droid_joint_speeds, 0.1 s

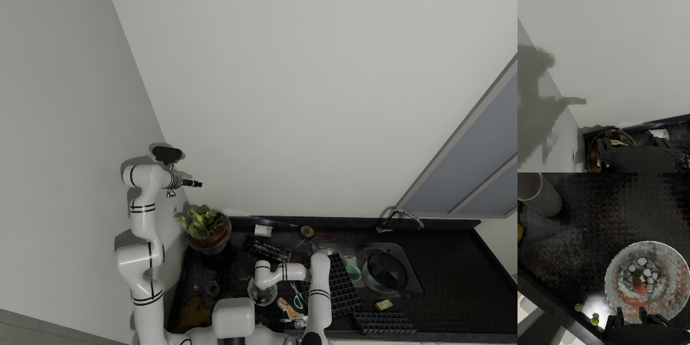R joints 69 92 -141 -101 -106 -86 229, 227 -79 95, -5 -2 -100, 66 -75 -2, 31. L joints -125 -57 86 1 143 99 -170, 523 225 592, 61 -7 -79, -16 -99 -3, 62. Camera -53 -57 1255, 70 1 -72, 2 -100 1

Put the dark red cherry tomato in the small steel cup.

[-0.02, -0.04, -0.03, 0.22, 0.02, 0.15, -0.78, 0.50, 0.00, 0.00, 0.00, 0.00, 0.00, 0.00, 0.00, 0.00]
